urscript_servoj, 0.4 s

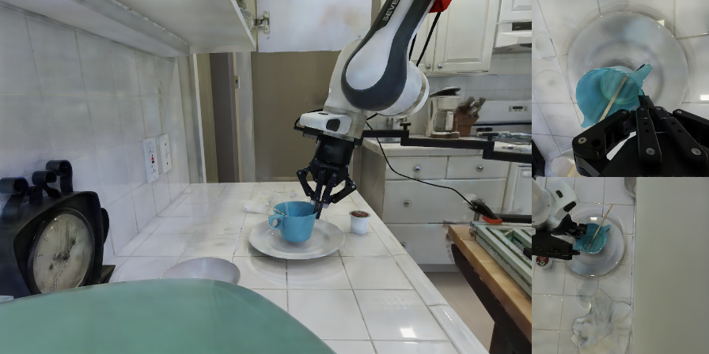R joints -17 4 14 -153 31 170 -126, 465 -42 81, 24 10 -97, -97 -2 -24, 4. Camera 436 578 322, 21 -94 -25, -98 -21 -3
servoj([-0.3040, 0.0750, 0.2444, -2.6716, 0.5436, 2.9618, -2.1906])
rq_move(244)

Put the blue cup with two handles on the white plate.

servoj([-0.2970, 0.0623, 0.2352, -2.6778, 0.5424, 2.9565, -2.1813])
rq_move(255)
